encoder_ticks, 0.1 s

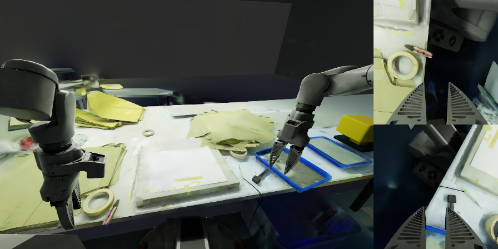R joints 34 -52 -147 -67 30 41 73, 228 -361 113, -15 18 -97, 78 63 0, 48. L joints -72 74 164 -147 -39 78 -50, 32 354 116, -5 16 -99, -95 -30 0, 53. Base. Camera -243 23 553, 89 -1 -46, -1 -100 0
2437,1451,378,1287,2388,2513,2876,48,1234,2886,3914,373,1605,2934,1485,53,0,0,2048

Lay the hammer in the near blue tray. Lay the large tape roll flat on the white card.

2437,1451,378,1287,2387,2513,2876,48,1234,2886,3914,373,1605,2934,1484,52,10,2,2046
